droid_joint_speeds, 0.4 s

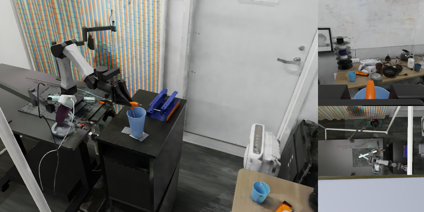R joints -13 93 52 43 0 0, 489 -116 165, 97 -23 3, -23 -97 0, 16. Camera 982 -1000 872, -30 76 -58, 93 38 2

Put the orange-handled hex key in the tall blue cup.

[0.00, 0.03, -0.03, 0.07, 0.00, 0.02, 1.00]
